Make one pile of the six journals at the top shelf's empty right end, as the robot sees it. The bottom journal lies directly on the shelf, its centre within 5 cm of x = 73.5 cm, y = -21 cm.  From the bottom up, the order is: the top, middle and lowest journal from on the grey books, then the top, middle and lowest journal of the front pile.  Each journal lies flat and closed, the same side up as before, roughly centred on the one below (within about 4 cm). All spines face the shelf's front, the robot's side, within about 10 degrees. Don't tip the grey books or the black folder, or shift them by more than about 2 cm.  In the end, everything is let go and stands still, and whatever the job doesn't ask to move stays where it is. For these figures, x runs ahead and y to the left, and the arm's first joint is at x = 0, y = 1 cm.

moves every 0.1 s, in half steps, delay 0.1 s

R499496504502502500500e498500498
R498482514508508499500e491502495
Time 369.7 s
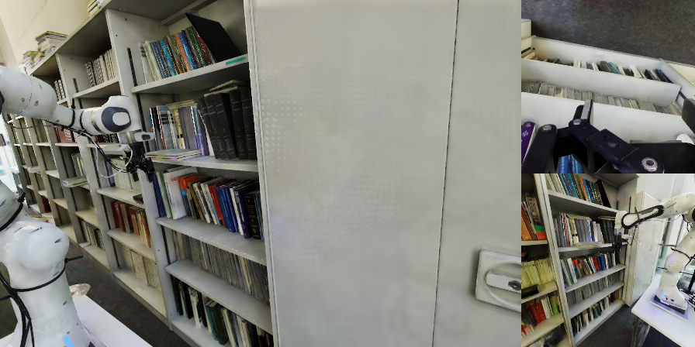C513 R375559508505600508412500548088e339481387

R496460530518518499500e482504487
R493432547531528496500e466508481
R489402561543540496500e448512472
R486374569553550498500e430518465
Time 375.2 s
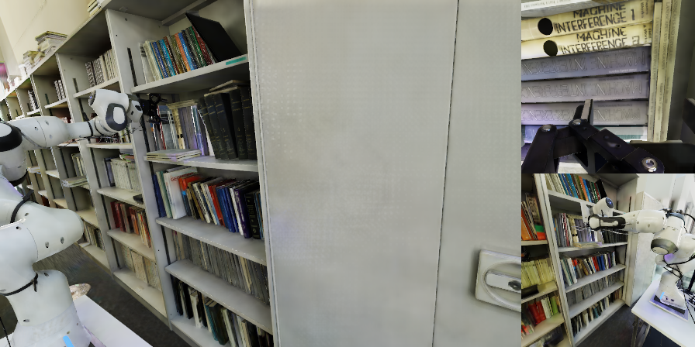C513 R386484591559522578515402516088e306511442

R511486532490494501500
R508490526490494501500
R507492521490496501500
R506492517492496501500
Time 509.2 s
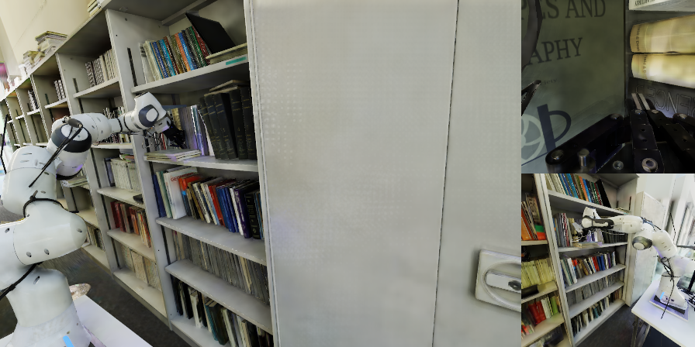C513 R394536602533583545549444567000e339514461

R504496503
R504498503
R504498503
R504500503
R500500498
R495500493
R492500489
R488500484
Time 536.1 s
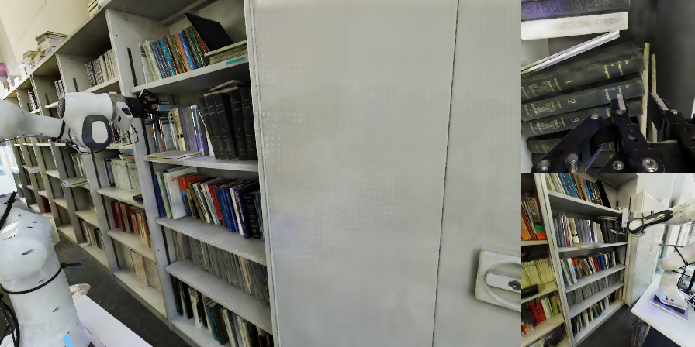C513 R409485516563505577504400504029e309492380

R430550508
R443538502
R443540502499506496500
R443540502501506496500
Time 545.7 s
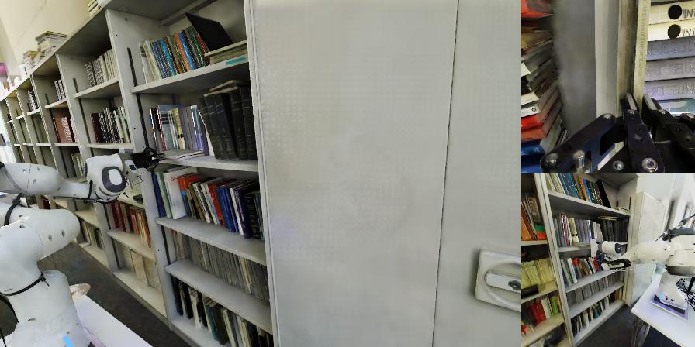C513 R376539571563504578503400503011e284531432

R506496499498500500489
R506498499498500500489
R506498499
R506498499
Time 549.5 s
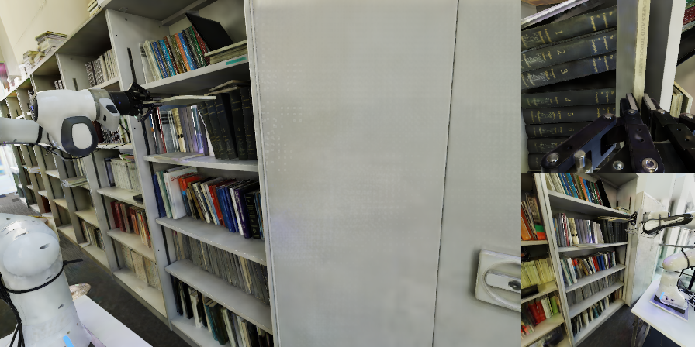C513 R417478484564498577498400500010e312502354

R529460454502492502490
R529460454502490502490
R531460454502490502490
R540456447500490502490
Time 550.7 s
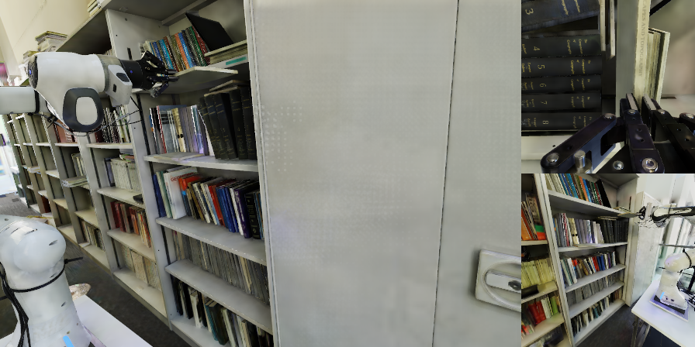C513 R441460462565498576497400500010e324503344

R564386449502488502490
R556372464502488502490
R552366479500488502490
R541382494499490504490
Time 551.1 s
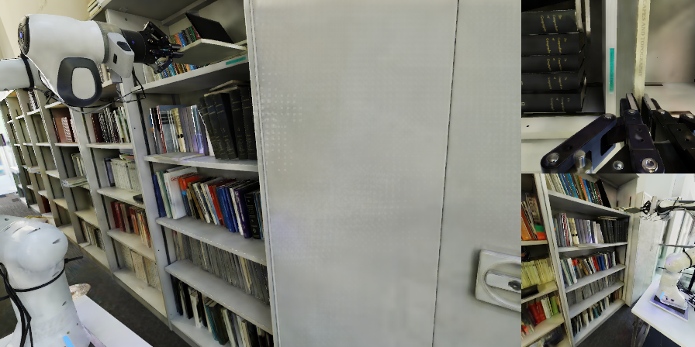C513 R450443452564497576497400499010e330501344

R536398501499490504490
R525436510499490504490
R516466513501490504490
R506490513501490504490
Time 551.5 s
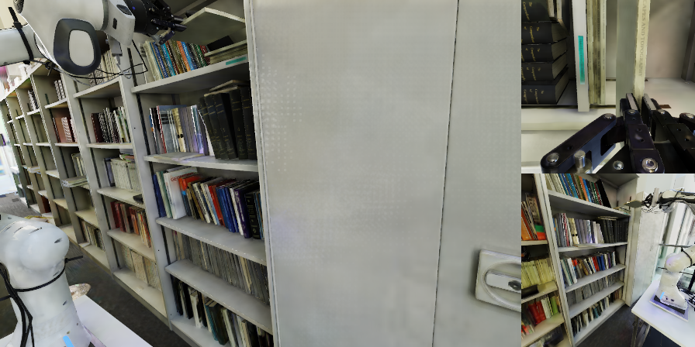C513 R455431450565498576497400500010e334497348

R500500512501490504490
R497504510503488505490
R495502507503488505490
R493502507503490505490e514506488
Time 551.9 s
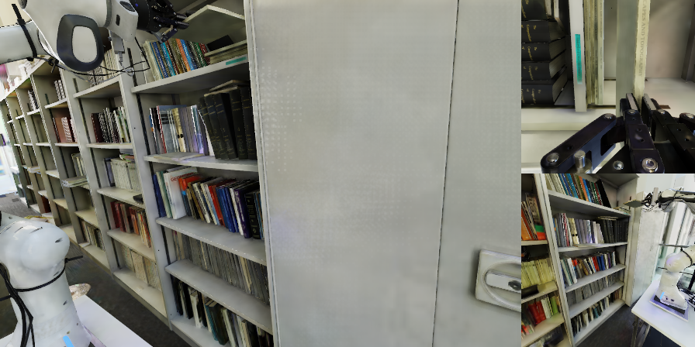C513 R456431451564499577498400500010e335496349

R491500505502492502490e507504491
R490500502502494500490
R492500501
R496500499
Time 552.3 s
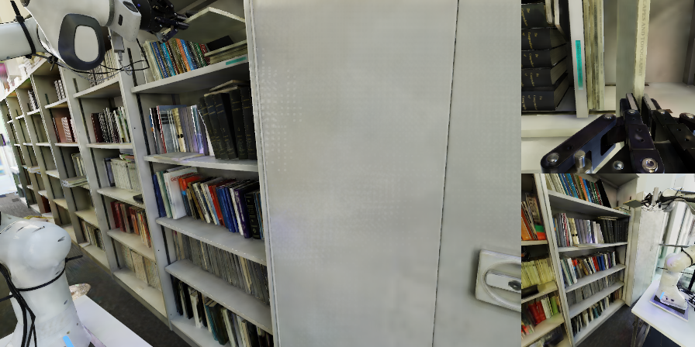C513 R455430452561499579499400499010e337496347

hold
R500504500
R502504502
R502504502
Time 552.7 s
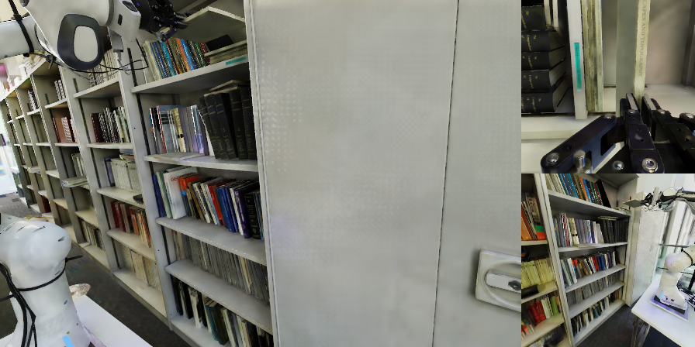C513 R454430452561498579499400499010e337497347

R502504502
R502504502
hold
hold
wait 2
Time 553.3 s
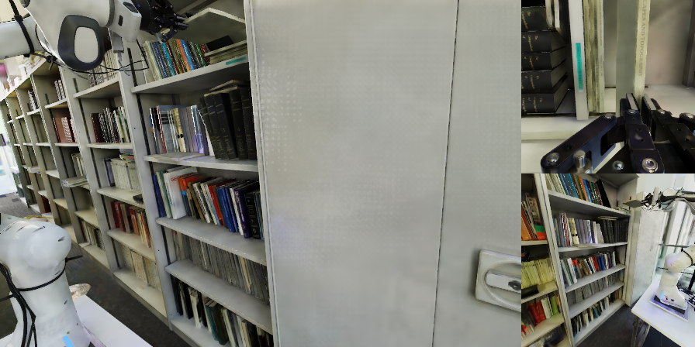C513 R455431452561499580499400499010e338496348

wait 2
R514502516
R525506534
R542510557
R556510573
R555504569
R558500571
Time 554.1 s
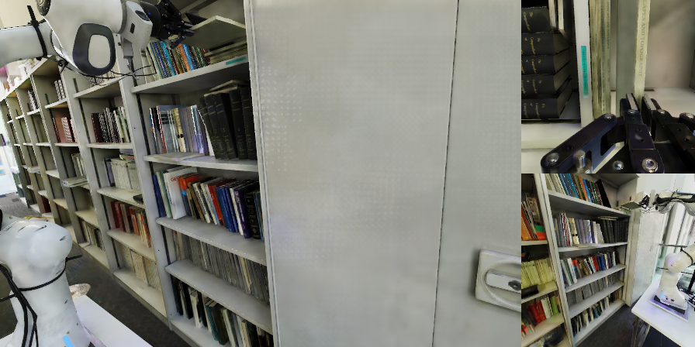C513 R460435461560500580500400500010e342493351

R558494571
R551490562
R557492567500502500490
R560494572
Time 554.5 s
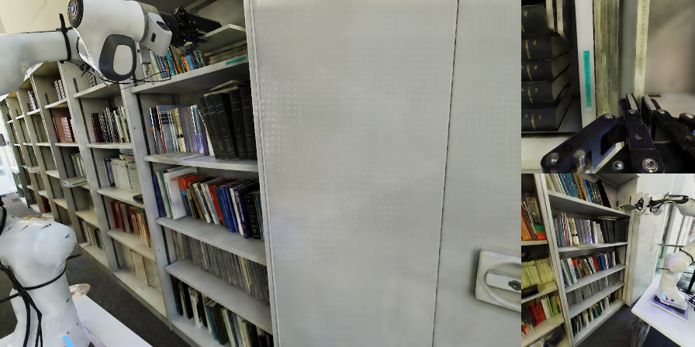C513 R466436470561499580499400500010e349489357

R550494558
R548498556
R549500554
R549502554
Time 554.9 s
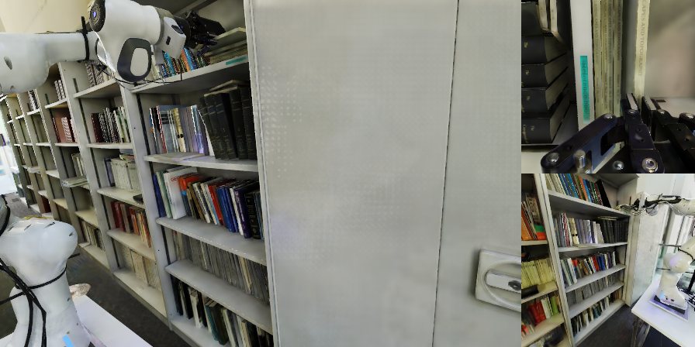C513 R472436478561499579499400500010e355486363

R550502556
R547502551
R542502545
R535502538
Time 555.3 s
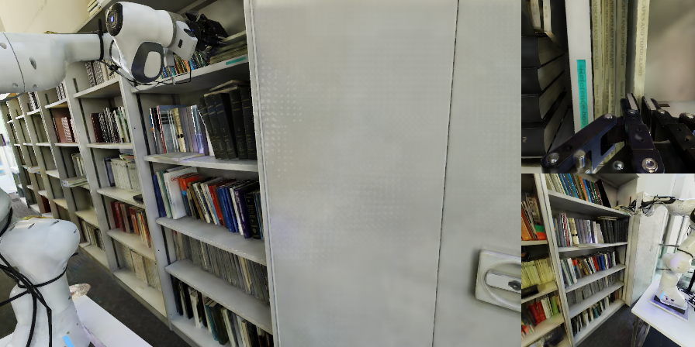C513 R478437485561499579499400500010e360485369

R532502533
R530502531
R530502531
R525504524
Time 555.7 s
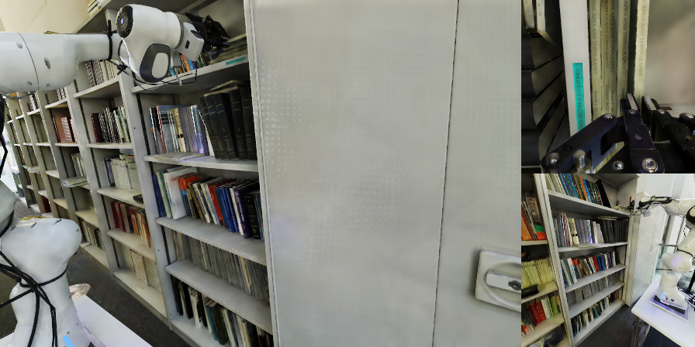C513 R481436488561499579499400499010e362484373

R519504519
R514504514
R511504510
R507504505
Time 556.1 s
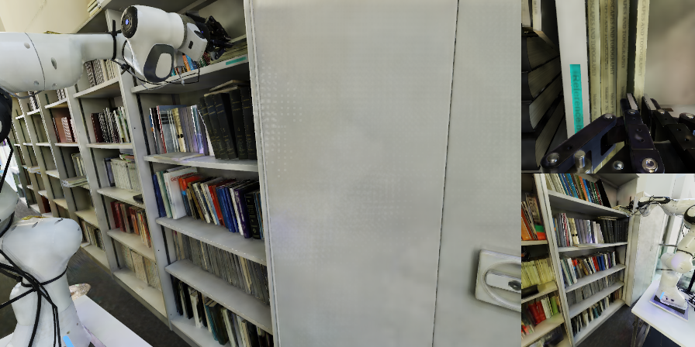C513 R482436489561499579499400499010e364484374

R506504503
R504504503500500502519
R504504501500500502519
R504504501500500502519
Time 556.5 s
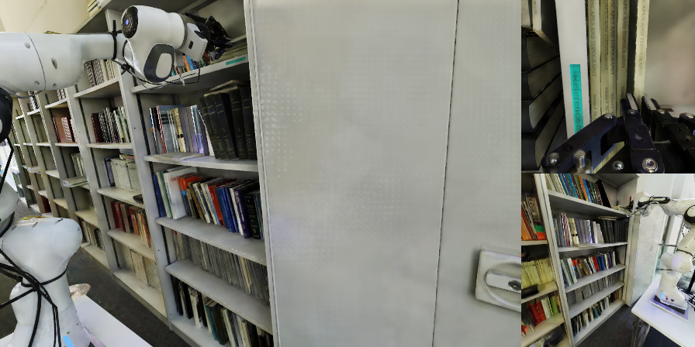C513 R482436489561499579499400499019e364484375

R504506503500500502510
R504506503
R504506503
R504506503
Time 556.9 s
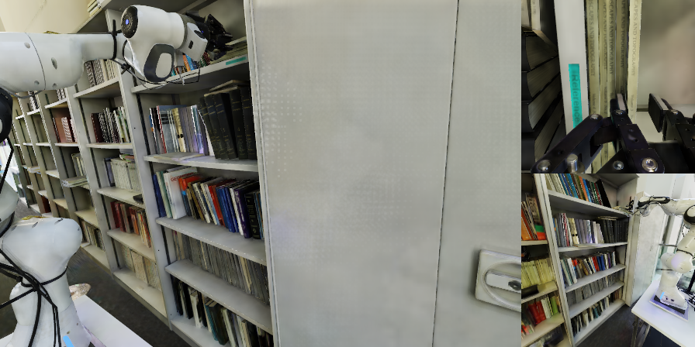C513 R482436489561499579499400499029e364484375

R504506503
R504506503
R504506503
R502504502
hold
R484502484
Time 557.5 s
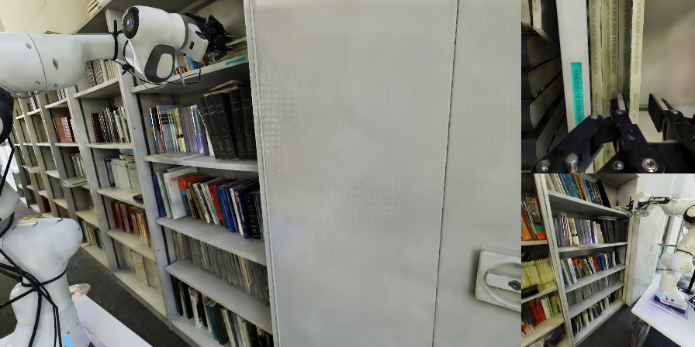C513 R483437490561499579499400499029e363484374

R467500463
R447504446
R427506433
R408516452
R393526472
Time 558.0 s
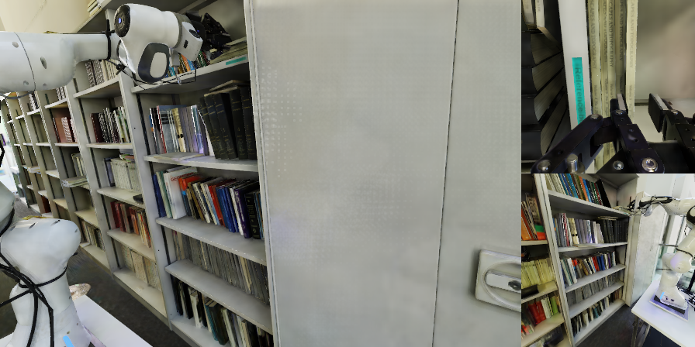C513 R478436484562499578500400498029e358484371

R385538497496498499500
R385544511e413510471
R388546516
R418536508
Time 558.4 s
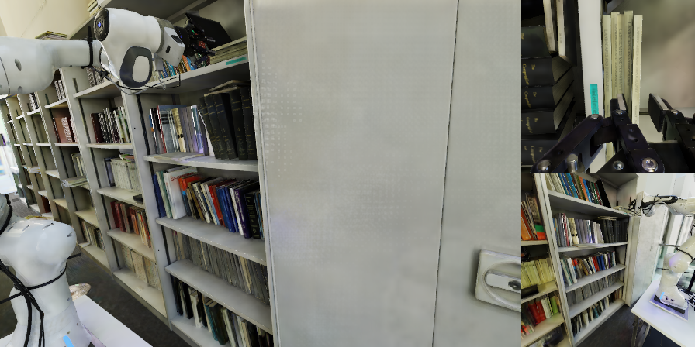C513 R464441487560501580501400500029e350485367

R422540507499504496500
R422544507
R413548511500506498500
R424540507
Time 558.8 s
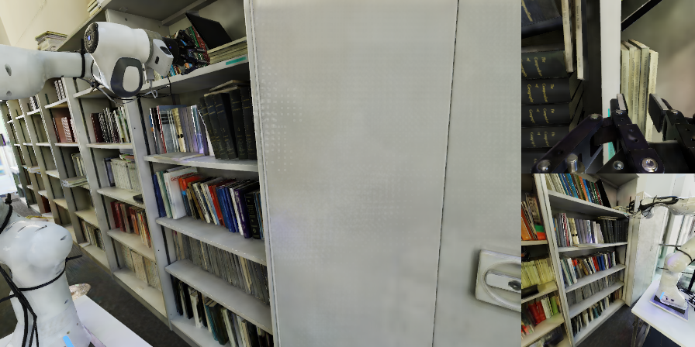C513 R455447491561502579501400501029e343485367

R424544507
R426548509
R419556512
R430546506
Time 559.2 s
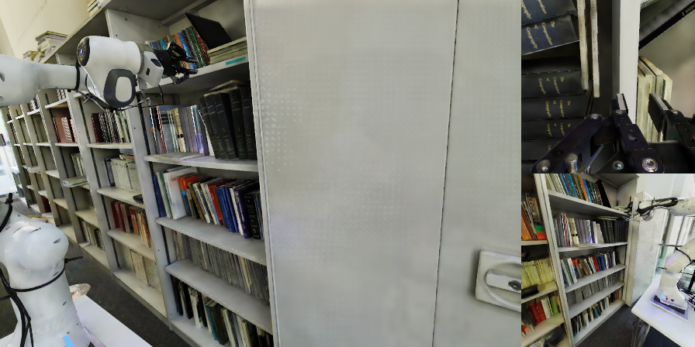C513 R446453496561503579502400501029e337486368

R430548508499504496500
R428550508
R419556512498506498500
R432546506501506496500
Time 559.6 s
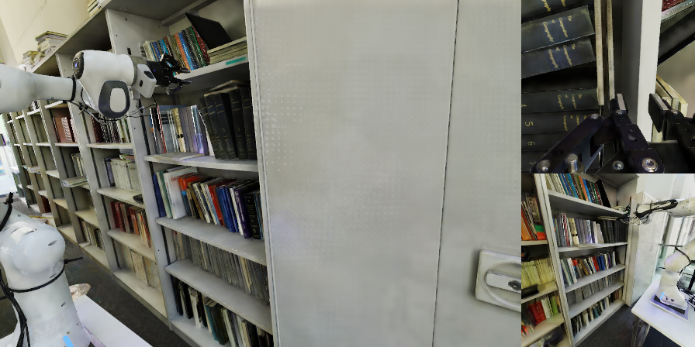C513 R437461500561504579503400502029e331486369

R432548508501506496500
R432552508501506496500
R425558513499506496500
R437546505499506496500
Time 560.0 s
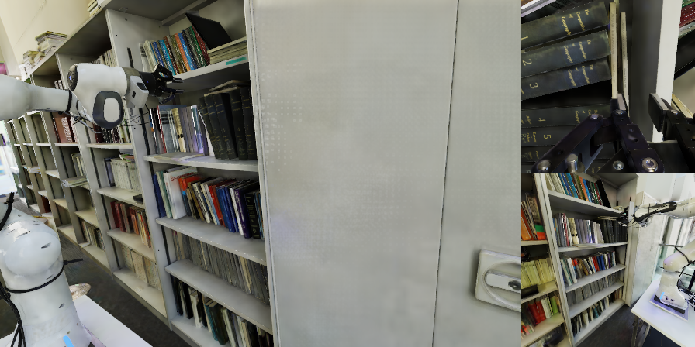C513 R428468505562504579504400503029e325487371

R436548507499506494500
R434550506501506494500
R428558511501506494500
R441548505499506494500
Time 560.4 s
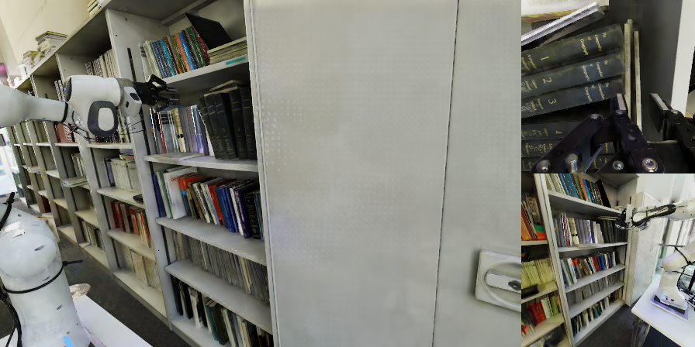C513 R419475510562505579505400503029e319489374

R441550505499506494500
R440552507499508494500
R433558512499508494500
R447548506499508494500
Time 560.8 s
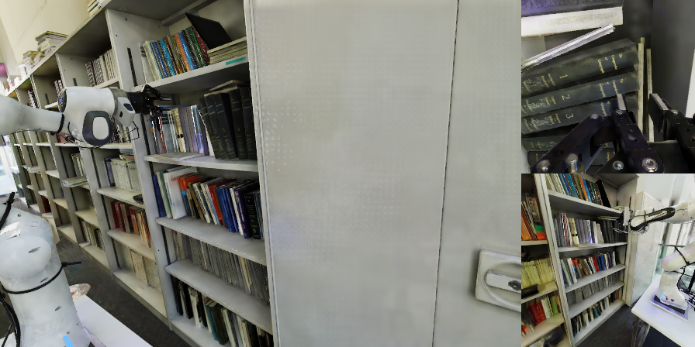C513 R410482514562506579505400503029e313491377

R447550506499508494500
R447552506499508494500
R437558513499508494500
R451548505499508492500
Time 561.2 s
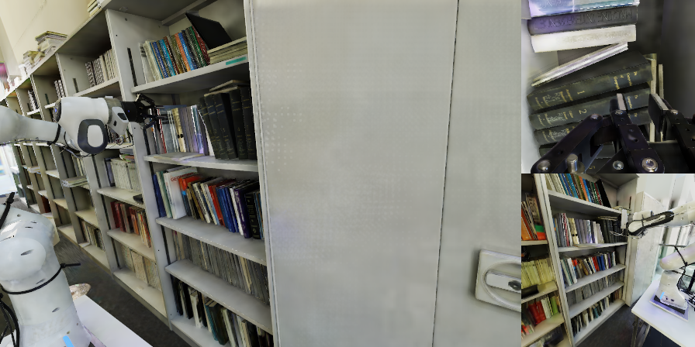C513 R402489519562507578507400504029e306494380

R451550505499508492500
R450552507499510492500
R443560514499510492500
R456550508497510491500
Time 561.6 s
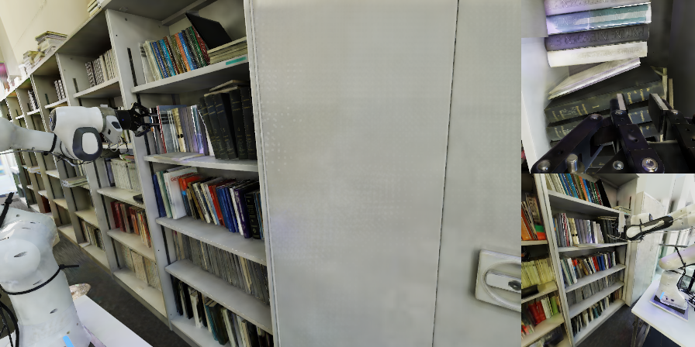C513 R392496523562508578507400504029e299499383

R460554508497510491500
R462558511497510491500
R455568518497510493500
R466558511497510493500
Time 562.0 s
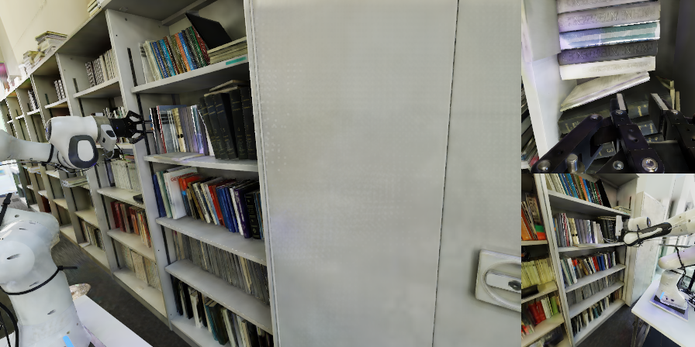C513 R384503528562507578507400504029e292505387

R471558516495510493500
R474560522497510491500
R471568534497510493500
R479556529497510491500
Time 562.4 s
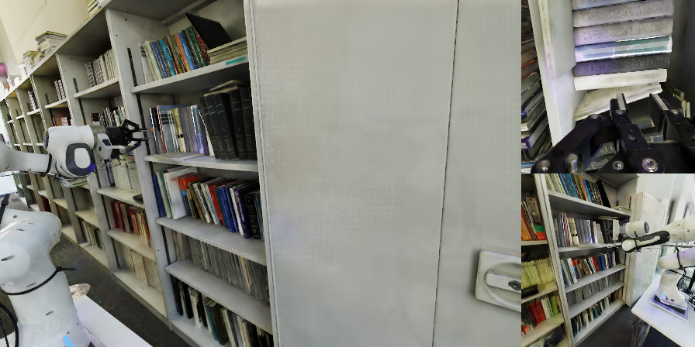C513 R377511532562508578507400504029e286511391

R485558536497510491500
R488560543497510491500
R486570553497510491500
R496558542497510491500
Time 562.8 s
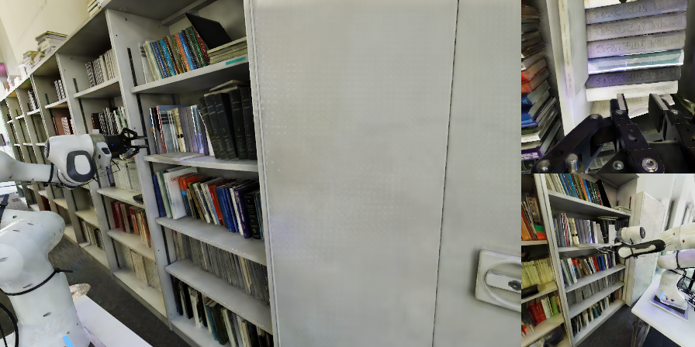C513 R371519539562508578507400504029e281518396

R501560547497510491500
R505564551499508492500
R503572561499508492500
R509562550499508492500
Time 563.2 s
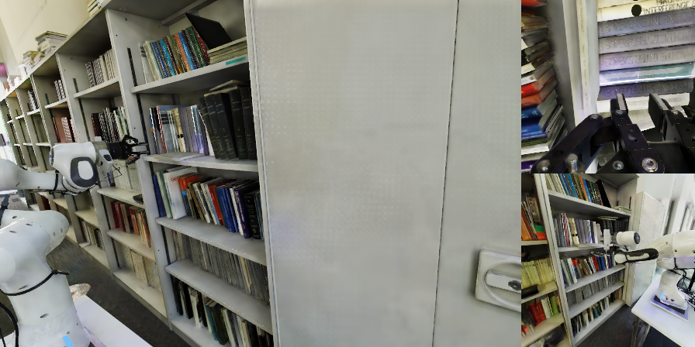C513 R367526546563508578507400504029e278524404

R510564552499508490500
R512566554499508490500
R512570556499508490500
R516558543499508490500
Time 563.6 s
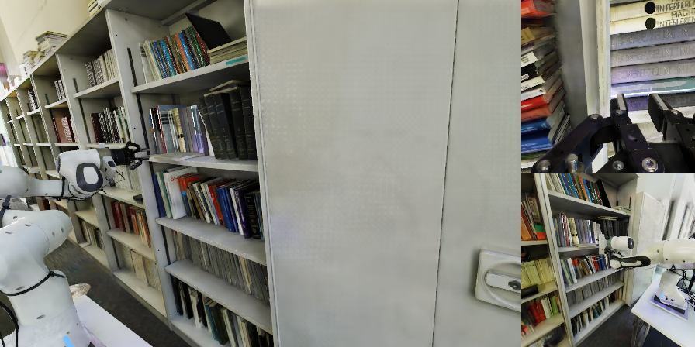C513 R365534555563507578507400504029e276531411

R524552540499508490500
R531546537497508491500
R533544535497508493500
R534538527497508493500
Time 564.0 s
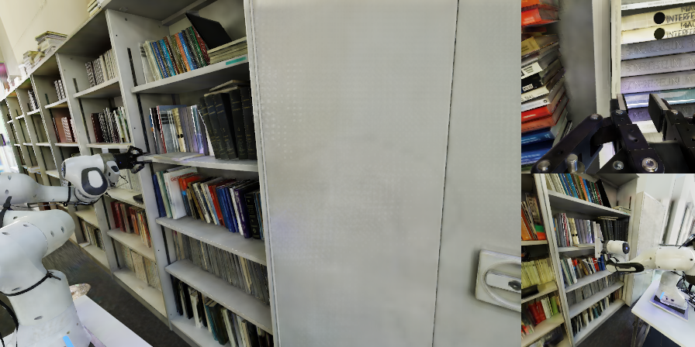C513 R364538560563505577505400503029e275536417

R539534524497506493500
R541532520497506493500
R542530518497506493500
R542528516497506493500
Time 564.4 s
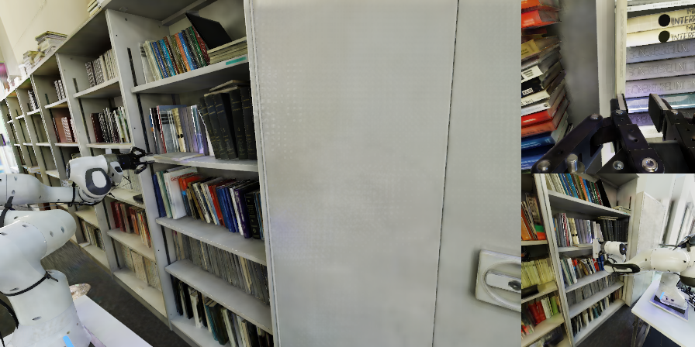C513 R366539564564505577505400503029e276538421

R542526516497506493500
R540526516497504493500
R538528514497504493500
R535528511497504493500
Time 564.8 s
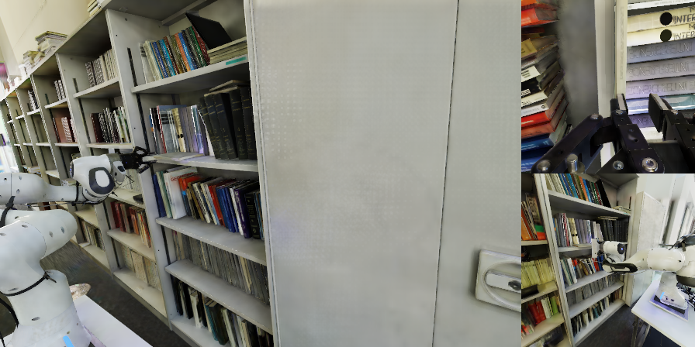C513 R368539566564505577505400503029e277538423

R531528507497504493500
R528526504497504493500
R526526502497504493500
R526526500497504493500
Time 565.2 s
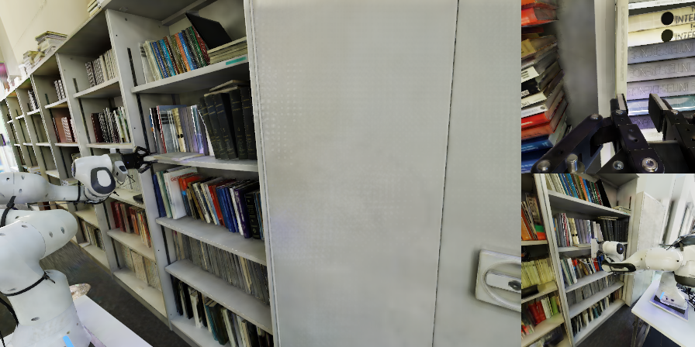C513 R368538567564505577505400502029e278538425

R528528500497504493500
R526524500497504493500
R520514499499502494500
R510504498
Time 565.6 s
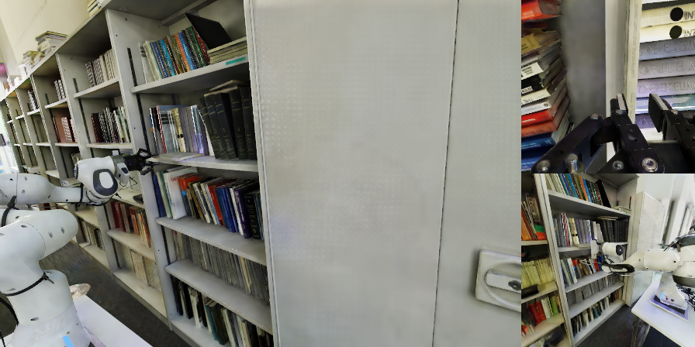C513 R371542567566505575504400504029e278539427

hold
R494498497
R494498497
R494498497
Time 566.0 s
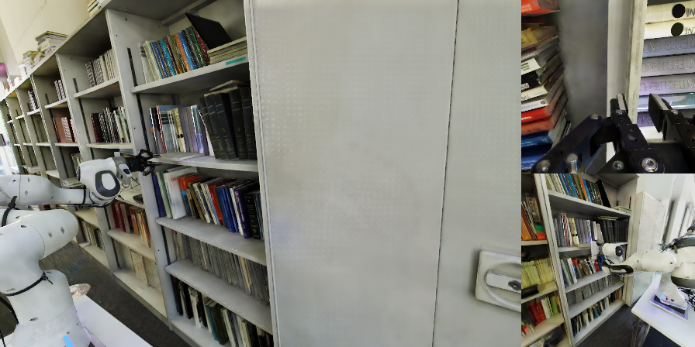C513 R372542567566504575502400503029e278540428

R494500497
R496500497
hold
hold
R503500496
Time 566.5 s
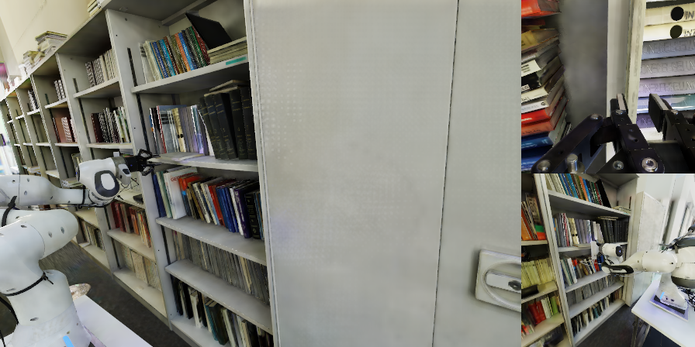C513 R371542567565504576502400503029e278540428

R503500496
R513500510
R521500525
R526500532
R531500539
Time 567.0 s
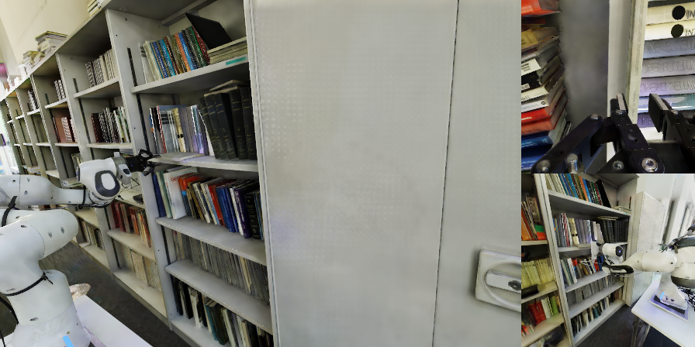C513 R373542567566504575502400504029e279540429

R528500543
R526502544
R522502546
R520502545
